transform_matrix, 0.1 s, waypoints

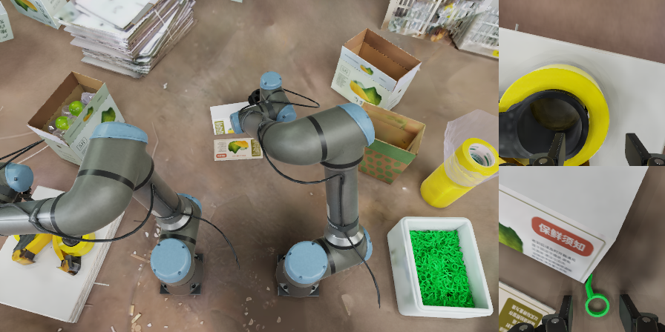R 597 -101 14, 0 0 -100, 58 -82 0, 45. L 176 710 162, 0 0 -100, 100 -1 0, 54. Camera -231 -43 1269, 46 1 -89, 1 -100 -1
right matrix: 0.818 0.576 0.002 0.597 0.576 -0.818 0.001 -0.101 0.002 0.001 -1.000 0.014; gripper: 0.045
left matrix: 0.010 1.000 0.003 0.176 1.000 -0.010 0.002 0.710 0.002 0.003 -1.000 0.162; gripper: 0.054

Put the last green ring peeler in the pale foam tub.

right matrix: 0.816 0.578 -0.002 0.597 0.578 -0.816 0.003 -0.101 0.000 -0.004 -1.000 0.014; gripper: 0.038
left matrix: 0.005 1.000 0.003 0.176 1.000 -0.005 0.004 0.710 0.004 0.003 -1.000 0.161
